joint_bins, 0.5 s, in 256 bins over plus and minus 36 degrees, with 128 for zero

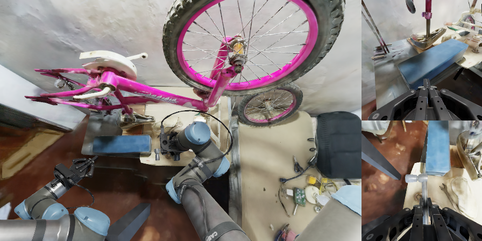R joints -47 -122 -120 -16 109 -55, 439 46 119, -7 40 -91, 99 17 0, 13. L joints -14 -132 -154 -6 40 118, 380 423 74, 69 -44 -57, -53 -85 1, 0. Camera 348 -30 923, 28 3 -96, 4 -100 -2

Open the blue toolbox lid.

146 127 97 202 90 196 0 126 103 134 150 127 124 1
